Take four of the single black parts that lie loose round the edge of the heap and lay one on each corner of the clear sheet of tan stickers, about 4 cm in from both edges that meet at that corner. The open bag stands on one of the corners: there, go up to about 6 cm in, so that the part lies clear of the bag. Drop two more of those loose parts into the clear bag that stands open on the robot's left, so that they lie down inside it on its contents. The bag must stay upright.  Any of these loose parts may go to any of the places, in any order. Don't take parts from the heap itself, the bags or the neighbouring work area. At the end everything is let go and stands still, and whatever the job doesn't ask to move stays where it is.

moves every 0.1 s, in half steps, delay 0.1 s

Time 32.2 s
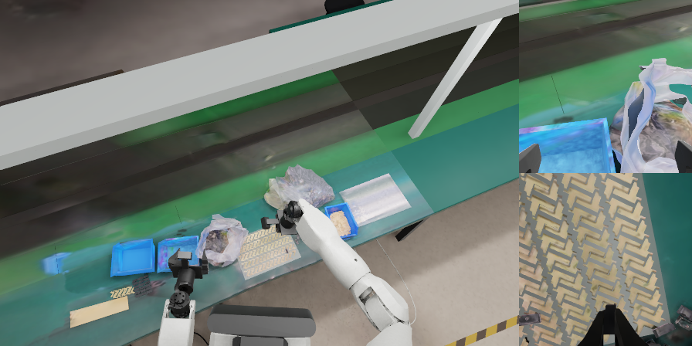C560 R527845377470595497485498599007e601787287 L446816346503537593600501497089e446803188

R459478463497506510493 L497502468
R451470456497506511493 L498498466
R446466459498506512493 L499500477
R446466463498506512493 L500504487e487492488
R444468462498506512493 Le486498498
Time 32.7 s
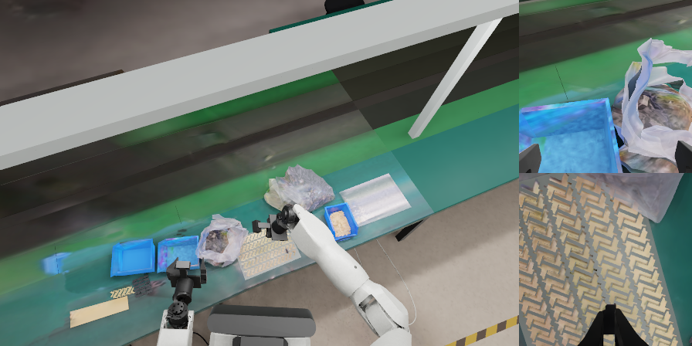C560 R516837368462592497491499600007e601790283 L446817340502538592600501497089e446799181

R439472465498506512493
R431474467500506515493
R428474468500506515493
R426480476498506514493
R424484481498506512493
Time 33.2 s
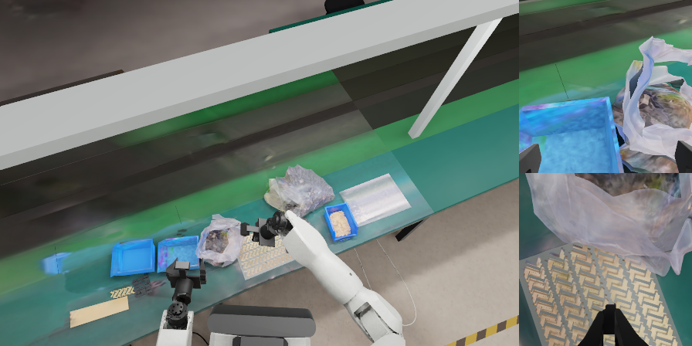C560 R501829361452588499497499600007e596794279 L445817339502538593600501497089e445799180

R422484487500508513493
R419492490500506513493e430532481
R417502492498506512493e423534479
R413508491498506514493
R418522488498502508493
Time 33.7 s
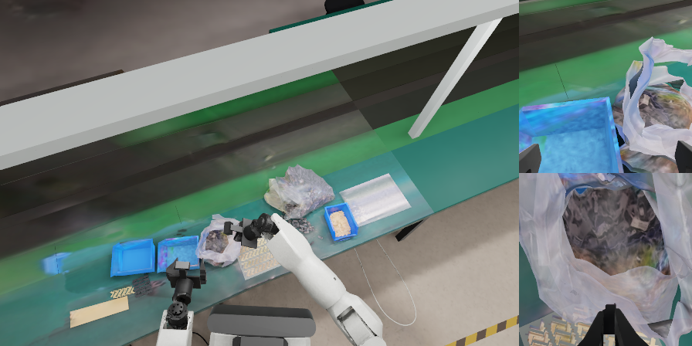C560 R483825361443582504504498600007e582800277 L445817339502538593600501497089e445799180

R426530488
R438528492
R452518494
R464518495e458510487
R472522496e461512484
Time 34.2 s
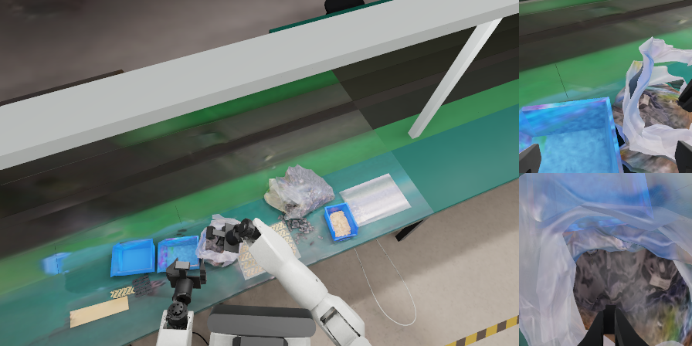C560 R468830358441581503504499600007e570803276 L445817339502538593600501497089e445799180

R473522492
R475522486
R479520492
R485516495
R487514496
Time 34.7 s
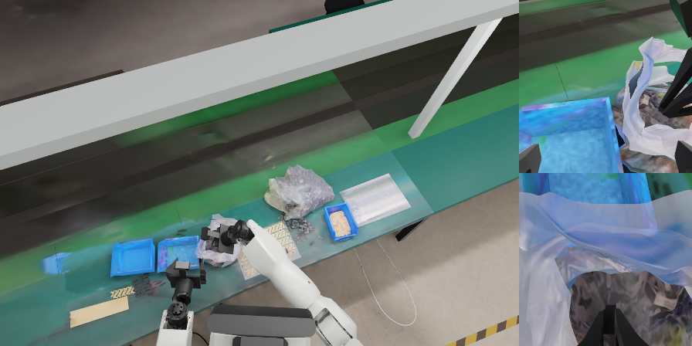C560 R463833358441581503505499600007e564804275 L445817339502538593600501497089e445799180

R485514493e475508484
R485516493e474508482
R483514489
R492510493499500502515
R499506498500500500515
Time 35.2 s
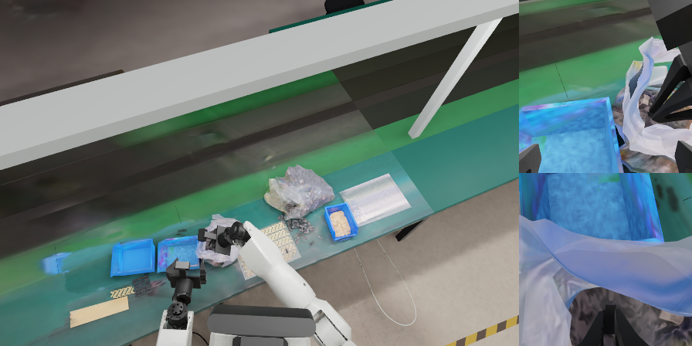C560 R460835358441581504504499600008e560805273 L445817339502538593600501497089e445799180

R499506498500500500512
R499506498
R501506498
R499506498
R499504498
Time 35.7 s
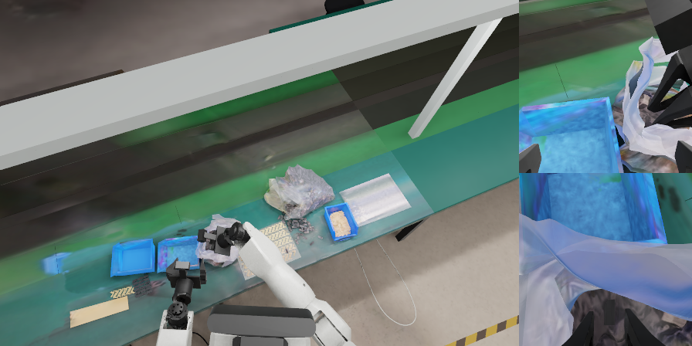C560 R460836357441581504504499600021e560805273 L445817339502538593600501497089e445799180

hold
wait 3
R517474499
R535450500
R557444505500502500494
R575458516501504496494
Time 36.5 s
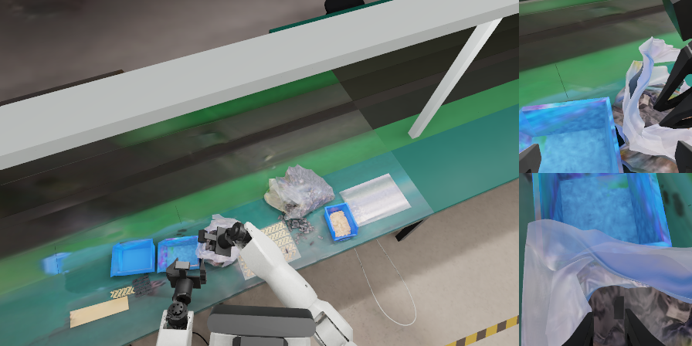C560 R462830355440580502503500600020e563805272 L445817339502538593600501497089e445799180

R576468517502504494500
R575484516500506494500e534500491
R575496516499506496500e528504483
R575506514501506496500
R570518504500502494500
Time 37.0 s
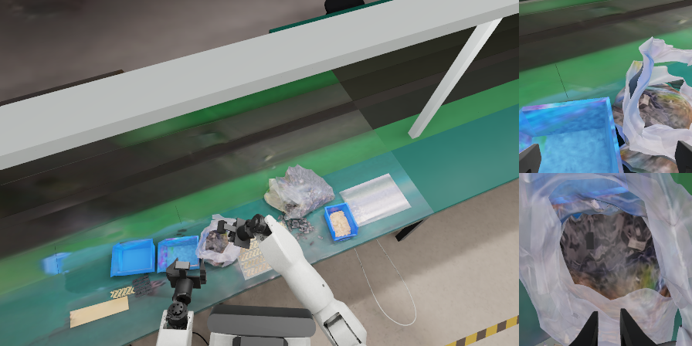C560 R481824361443582506509499600015e572804272 L445817339502538593600501497089e445799180

R578518511498504493500
R580514518499506496500
R578514519499506496500e525500485
R575518514500506494500e522502484
R570522511498506493500
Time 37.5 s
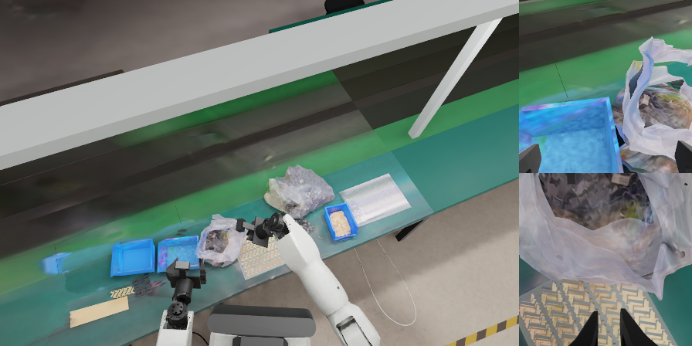C560 R499828365447584508513499599015e582804270 L445817339502538593600501497089e445799180

R568522510497504495500
R575520516497504495500
R582520520500506494500
R578520517500506494500
R575520516497506495500
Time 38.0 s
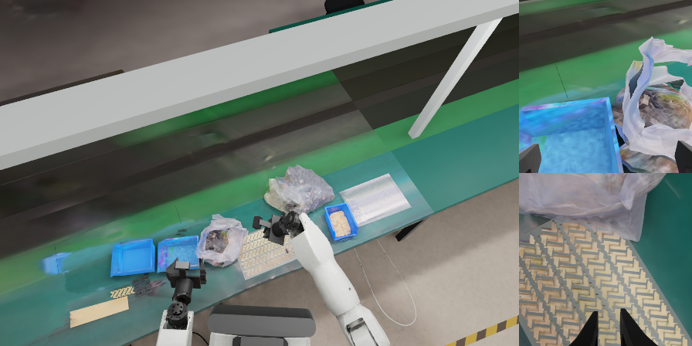C560 R515832368451586509516499599015e588803267 L445817339502538593600501497089e445799180

R575522516497506495500
R576520517498506493500
R576518517498504493500
R576520517497504495500
R576520519499506496500
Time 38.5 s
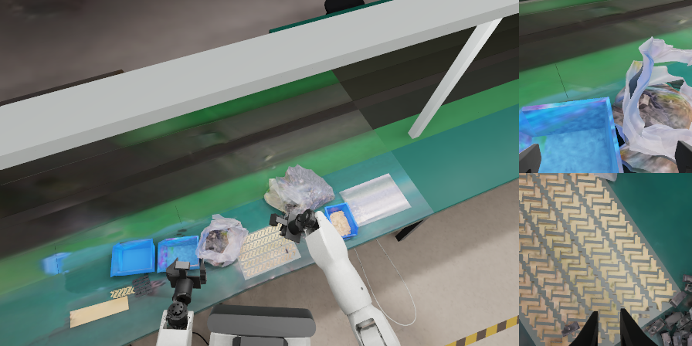C560 R532837372455589510520499598015e595801267 L445817339502538593600501497089e445799180

R576522519500506494500
R572522517500506494500
R562530515497506495500
R548532512499504496500
R535530508499504496500
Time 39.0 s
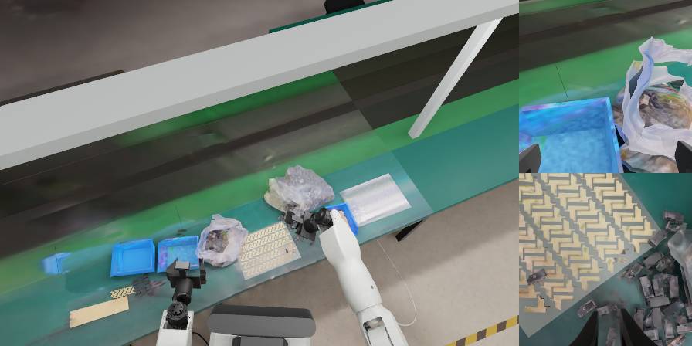C560 R548844376459590511525499597015e600799266 L445817339502538593600501497089e445799180

R527524506
R522518504
R513518504
R507514504
R502514501
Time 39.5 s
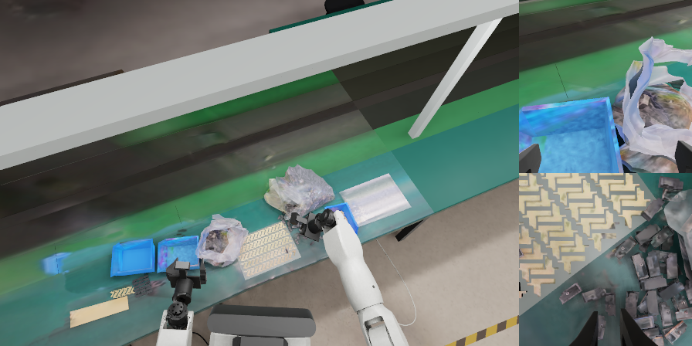C560 R553850377460591512526499597015e600799266 L445817339502538593600501497089e445799180

R500514500
R498516499
R498516499
R498512499
R500504500
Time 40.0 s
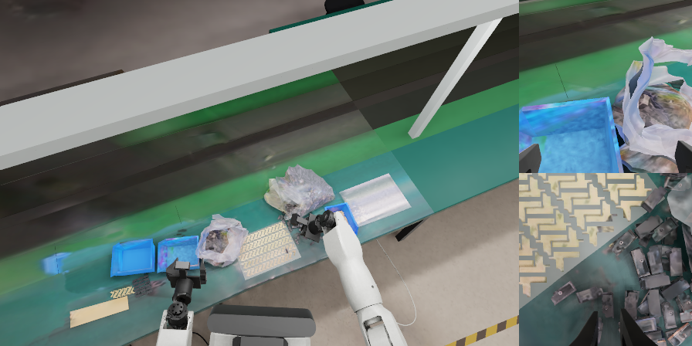C560 R553853378461591512526499596015e599800266 L445817339502538593600501497089e445799180

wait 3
R498506499
R498512499500496500500
R497516497500494500500
R497514497
R498504501
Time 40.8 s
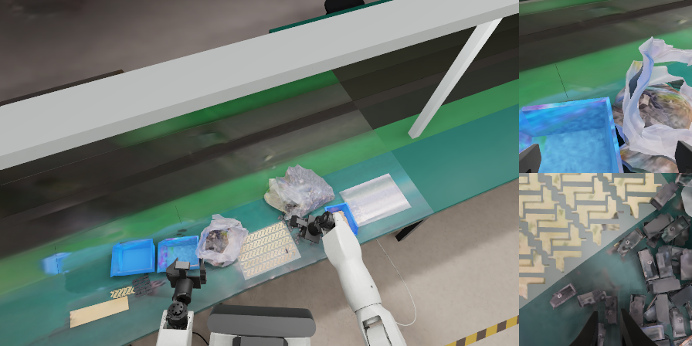C560 R553856377460591511524499597015e599800266 L445817339502538593600501497089e445799180

hold
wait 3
R499506502500498500500
R499514502500496500500
R498518501
R498514501
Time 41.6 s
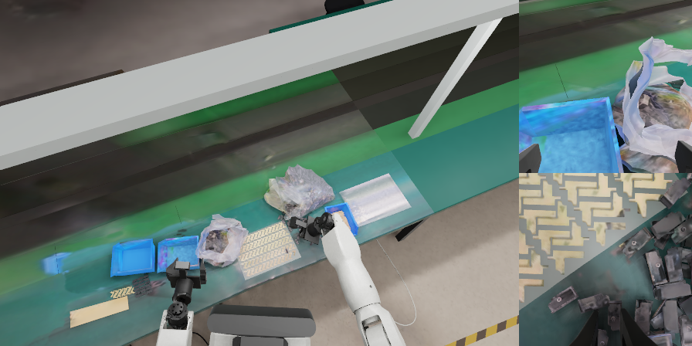C560 R553858377460591510522499597015e598800266 L445817339502538593600501497089e445799180

R498512499500500500493
R499508498500500500493
R498508499
R500508500
R500508500
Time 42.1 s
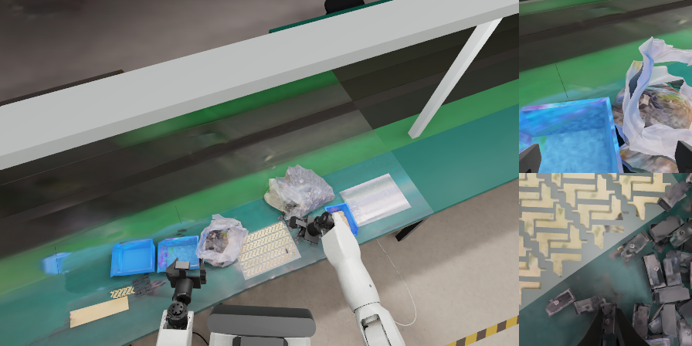C560 R552858377459591510522499598008e598800267 L445817339502538593600501497089e445799180

R500508500
R499494502
R501480504
R501460504501500498492
R501442502501500498492
R503456503500500500493
R507478506
R508492502
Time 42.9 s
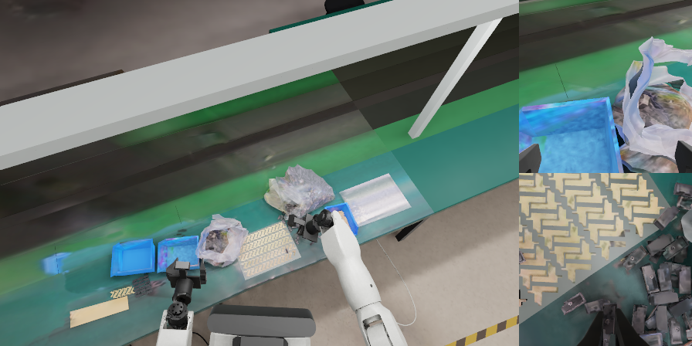C560 R550852377459591509521499598008e599799267 L445817339502538593600501497089e445799180

R506496500
R506496500
R504496501
hold
hold
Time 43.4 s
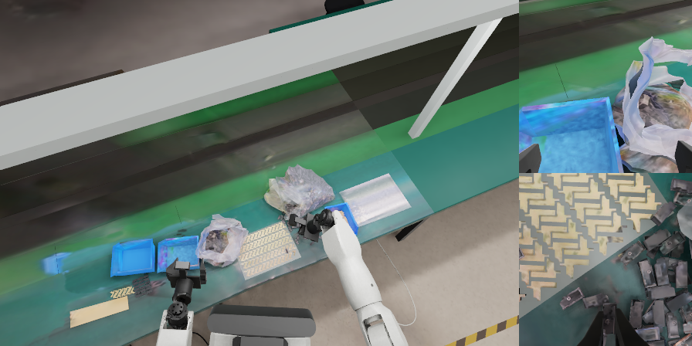C560 R551851377460591509522500598008e599799268 L445817339502538593600501497089e445799180

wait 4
R472492504500498500493
R443482508500496500493
R440480511502494501493
R424488511501492502493
R426500509502494501493
R430506510500494500493
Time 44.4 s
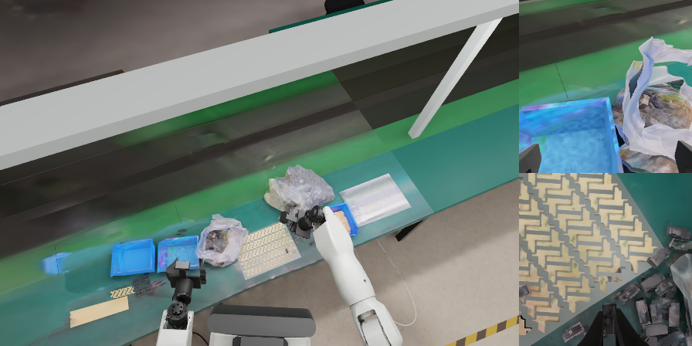C560 R541848379460591508519499598008e595799271 L445817339502538593600501497089e445799180

R439508507
R467502507
R482512503501498502493
R489524503
R491530502
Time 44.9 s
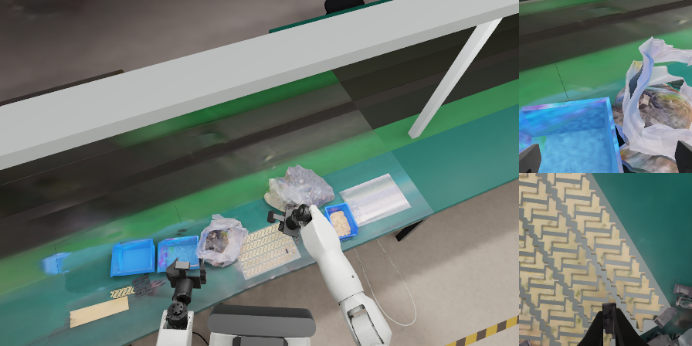C560 R531850380459591507516499599008e589800275 L445817339502538593600501497089e445799180

R490524499
R484518497
R486516498
R488518498
R488518498
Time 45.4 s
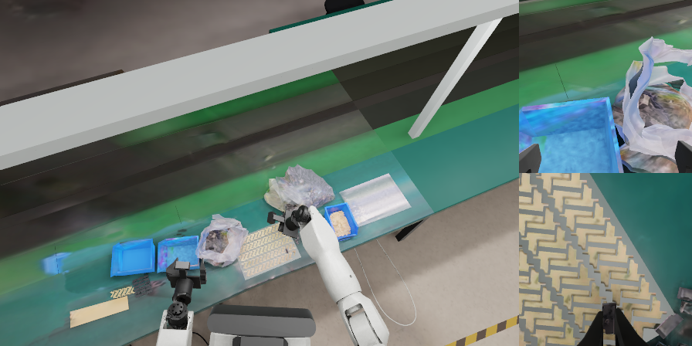C560 R530855381459591507516499599008e587800275 L445817339502538593600501497089e445799180

R487516496500496500493
R489510497500496500527
R492506498500498500527
R496500501500500500521
R496500501
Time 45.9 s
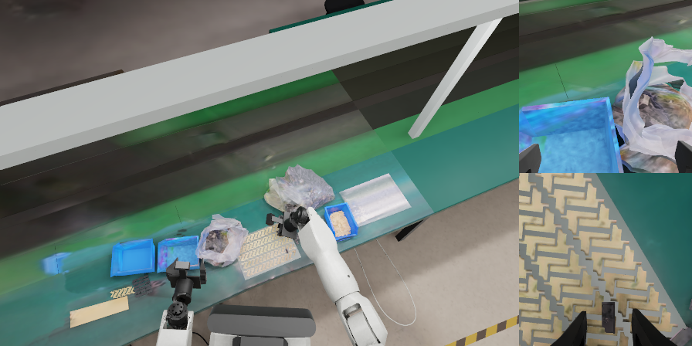C560 R529857381460591506515500599032e586800275 L445817339502538593600501497089e445799180

R496500501
R496500501
R496500499
hold
hold
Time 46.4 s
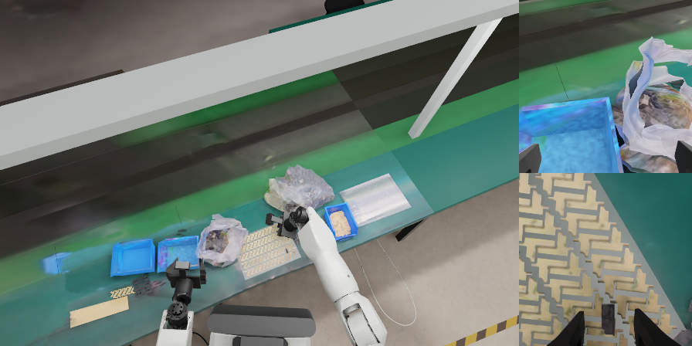C560 R529857381460591506515500599033e586800275 L445817339502538593600501497089e445799180

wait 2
R507474496500490500500
R517448493500480500500
R541442489502470501500
R569452492504468499500
R562476494503480497500
R561492485501480498500
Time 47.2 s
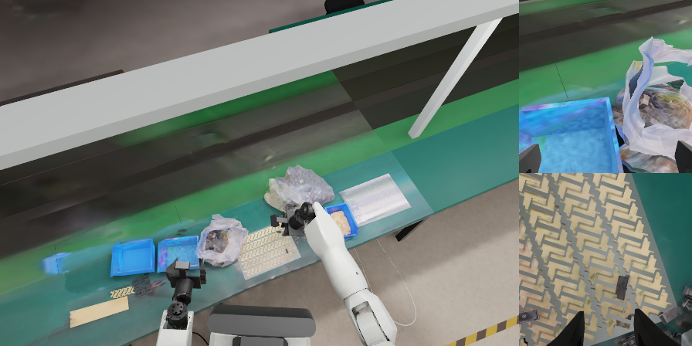C560 R535848378459591498494499600033e594797277 L445817339502538593600501497089e445799180

R562496475500470500500
R549498477498476499500e552476501
R553506484501482498500e551474503
R555506491502480499500
R550506492501480498500
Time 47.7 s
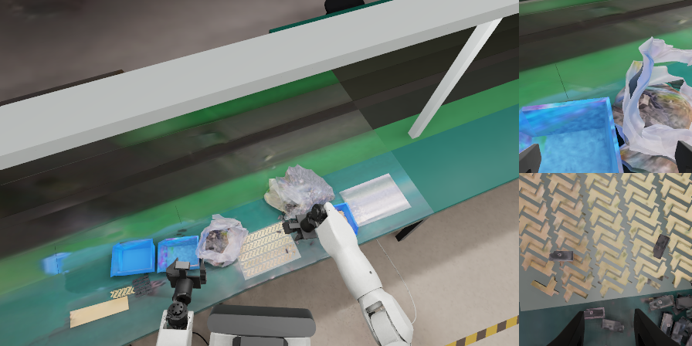C560 R546848372460591490473499596033e604793276 L445817339502538593600501497089e445799180

R540508491499486498500
R514512494500494500500
R497516495e513490504
R493520494e513488506
R499514496
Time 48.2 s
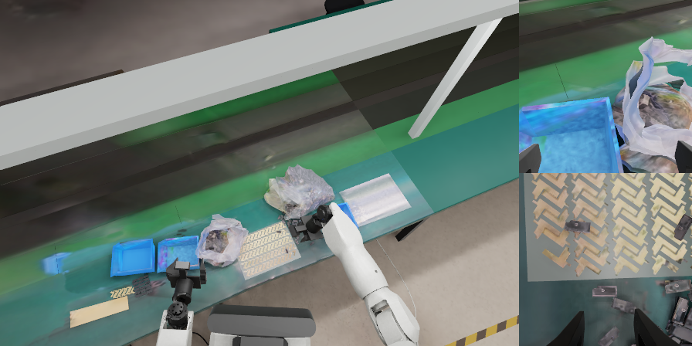C560 R550851370460591486465499594033e607790277 L445817339502538593600501497089e445799180

R507508504
R503508503
R498512499
R499508498
R501504498e508494502
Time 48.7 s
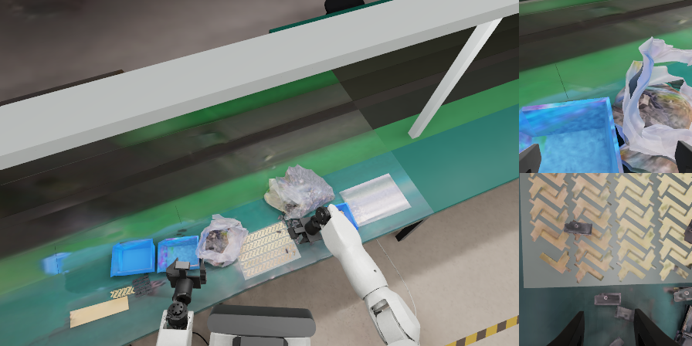C560 R550853371461591487465499594033e608790277 L445817339502538593600501497089e445799180

Re507494504
hold
R508498502
R508498502
R504500501
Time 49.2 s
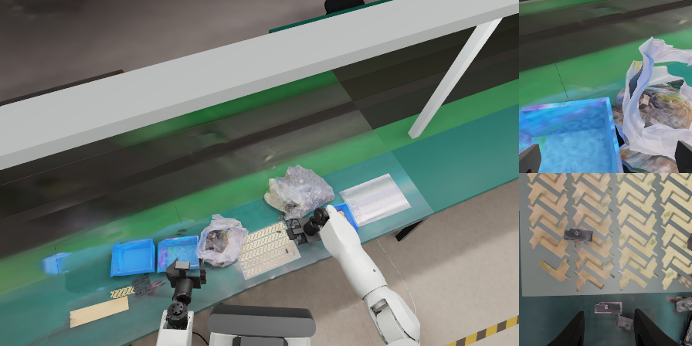C560 R549854370461591486465499594033e608790277 L445817339502538593600501497089e445799180

hold
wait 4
R499506498
R499512498500498500500
R497516497
R497518497
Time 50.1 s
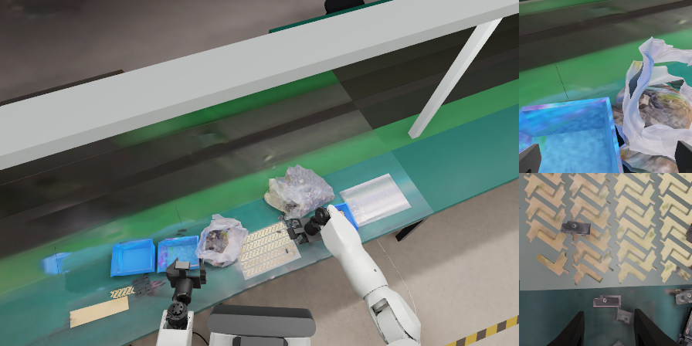C560 R550855370461591487466499594033e608789277 L445817339502538593600501497089e445799180

R497510497
R495504496
R495502496
R495502496
R495502496
R495502496
R494502498
hold
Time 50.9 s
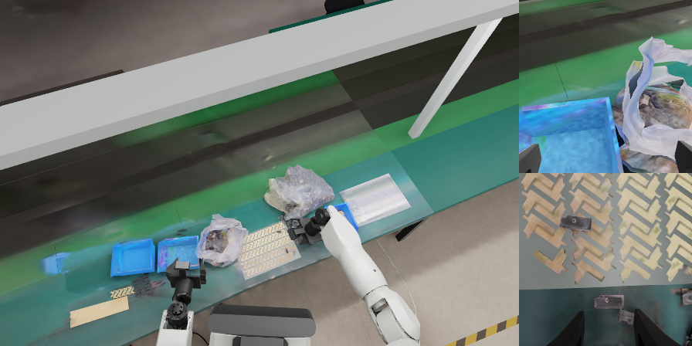C560 R550856370461591486466499594033e608790277 L445817339502538593600501497089e445799180

hold
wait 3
R495500496500498500500
R489502495
R489506495
R491508495
